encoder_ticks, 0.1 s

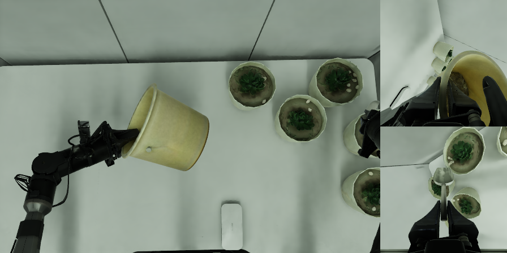R joints -17 107 -109 0 67 98, 453 -464 270, 47 -15 -87, -77 40 -49, 11. L joints -2 113 -81 -82 59 -2, 465 98 204, 34 -87 -36, 50 -15 85, 11. Camera 327 -33 1146, 16 -1 -99, -8 -100 0
1853,3265,803,2047,2805,3158,11,2026,3331,1121,1119,2714,2028,11

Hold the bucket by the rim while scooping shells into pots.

1847,3268,809,2051,2809,3167,0,2026,3331,1121,1120,2714,2027,0
